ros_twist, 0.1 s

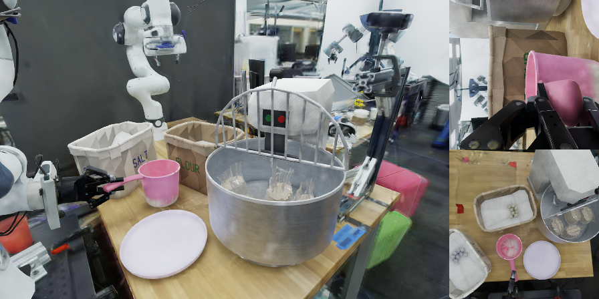R 299 183 139, 97 -19 -16, -17 -2 -99, 25. Camera 218 -506 508, 54 74 -40, 80 -60 -4

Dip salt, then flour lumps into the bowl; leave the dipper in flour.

twist: {linear: {x: 0.006, y: 0.025, z: 0.137}, angular: {x: -0.14, y: -0.08, z: 0.02}}
gripper: {position: 0.000}
